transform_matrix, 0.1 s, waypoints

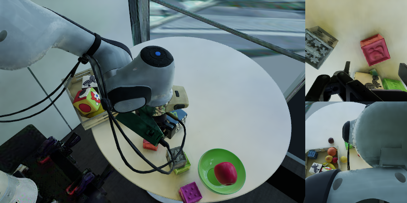R 450 -240 134, 1 1 -100, -3 100 1, 78. Camera 191 -442 758, 46 37 -81, 63 -77 0
matrix: -0.999 -0.031 0.008 0.450 -0.031 0.999 0.006 -0.240 -0.008 0.006 -1.000 0.134; gripper: 0.078

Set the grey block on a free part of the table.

matrix: -0.958 0.286 -0.003 0.443 0.286 0.958 0.001 -0.286 0.003 0.000 -1.000 0.144
